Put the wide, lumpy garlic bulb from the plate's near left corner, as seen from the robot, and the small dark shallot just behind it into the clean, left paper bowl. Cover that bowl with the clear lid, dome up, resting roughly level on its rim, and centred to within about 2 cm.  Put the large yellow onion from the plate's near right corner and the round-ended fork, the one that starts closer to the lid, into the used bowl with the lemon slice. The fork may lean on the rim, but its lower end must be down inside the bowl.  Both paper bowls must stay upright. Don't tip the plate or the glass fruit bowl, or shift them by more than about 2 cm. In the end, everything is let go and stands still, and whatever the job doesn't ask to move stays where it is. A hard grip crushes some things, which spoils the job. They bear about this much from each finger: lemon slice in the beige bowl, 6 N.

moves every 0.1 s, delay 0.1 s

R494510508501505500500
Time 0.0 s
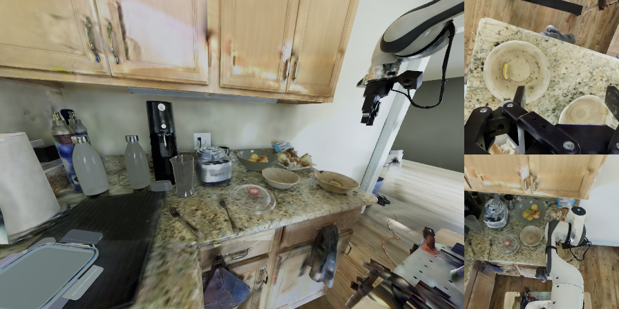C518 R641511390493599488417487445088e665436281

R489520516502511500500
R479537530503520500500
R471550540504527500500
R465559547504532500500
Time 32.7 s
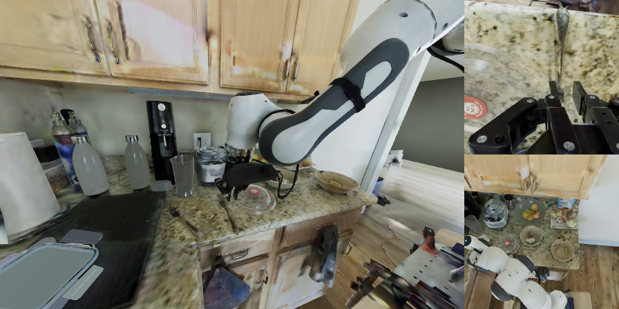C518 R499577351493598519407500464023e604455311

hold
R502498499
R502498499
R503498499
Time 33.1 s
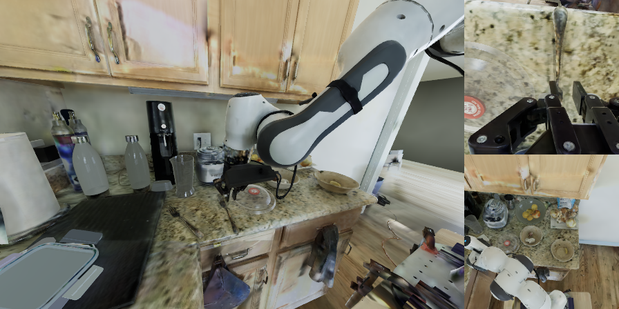C518 R498577352493598520407500464023e603456311

R503498499
R503498499
R503498499
R503498499
R503498499
R503499499
R503499499
R503499499
R502500499
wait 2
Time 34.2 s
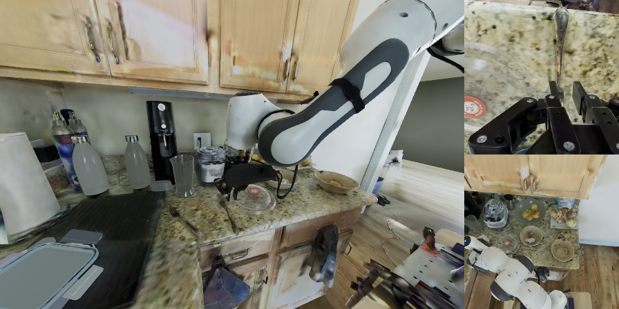C518 R499576351493598519407501464023e604455311

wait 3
R495511506
R491523511
R489534515500499501500
R485541516
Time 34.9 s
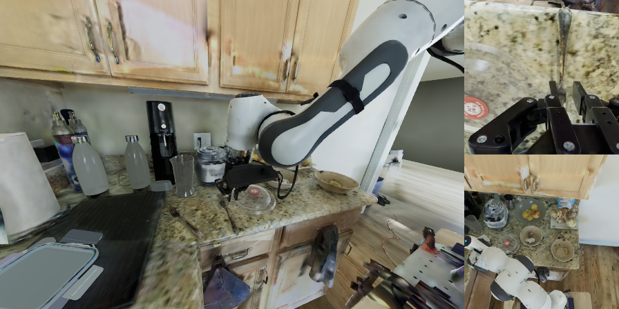C518 R500578352494598519406501465023e603456311

R483535514
R482532513
R482528512
R483525511500498502500
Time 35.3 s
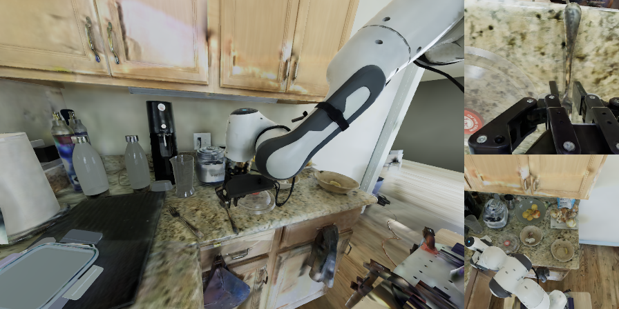C518 R500587354495598519406502465023e599460313

R484521510
R485519509500498502500
R485517509500498502500
R486517509500498502500
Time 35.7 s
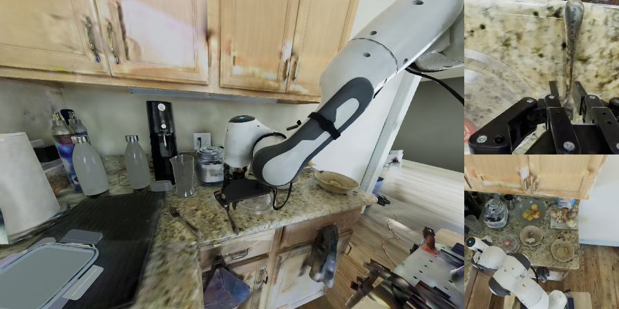C518 R499591355495598519406502465023e597463314

R486517509500498502500
R486518509500498502500
R487517509500498502500
R487515508500498502500
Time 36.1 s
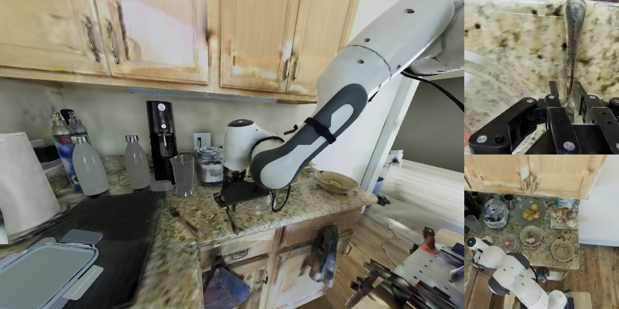C518 R498594356495598519406502465023e596465314

R487512507500498503500
R488509507500498503500
R489509506500498502500
R489508506500498502500
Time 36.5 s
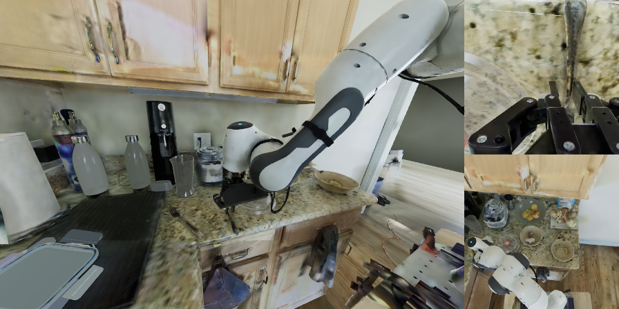C518 R498595356495598519406502465023e595466315

R489508506500498502500
R490507506
R493506504
R496503501
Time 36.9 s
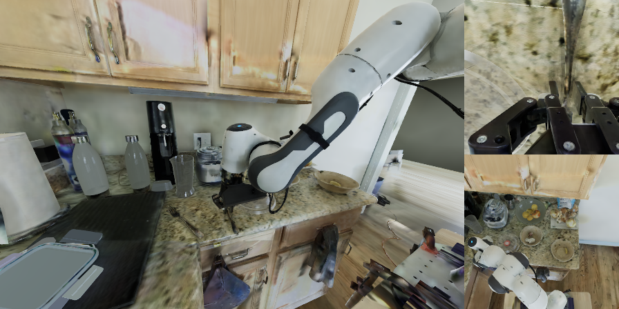C518 R496597358493598519407501464023e594467316

R497501499
R499500497
R501500497
R502500498
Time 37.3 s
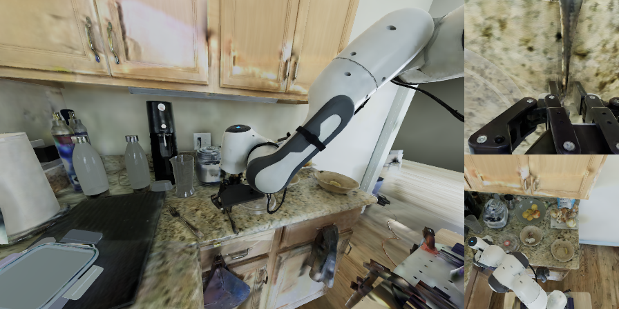C518 R495598359492598519407500464023e593469316

R502500498
R502500499
R502500499
R502500499
R502500499
R502500499
R502500499
R502500499
R502500499
R502500499
R502500499
R502500499
R502500499500500500477
R502500499500500500477
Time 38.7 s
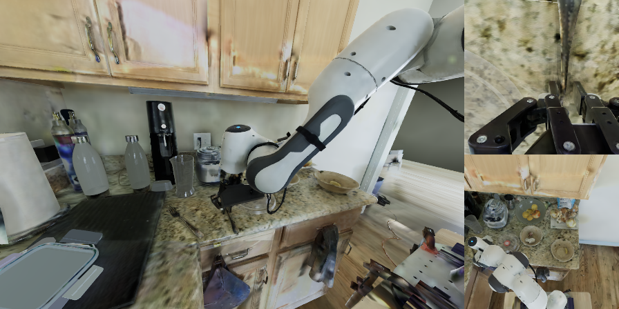C518 R495597358492598519407500464021e593469316

R502500499500500500480
R502500499500500500490
R502500499500500500494
R502500499500500500494
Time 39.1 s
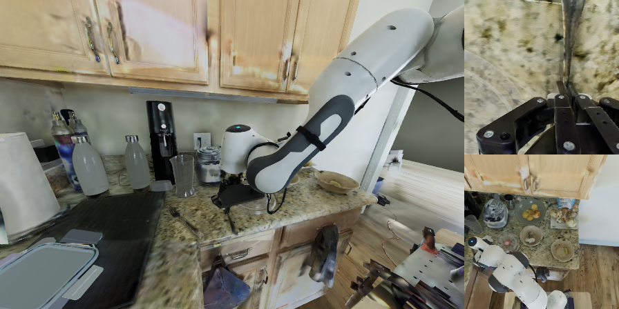C518 R495597358492598519407500463006e593469316

R502500499500500500494
R502500499
R502500499
R502500499
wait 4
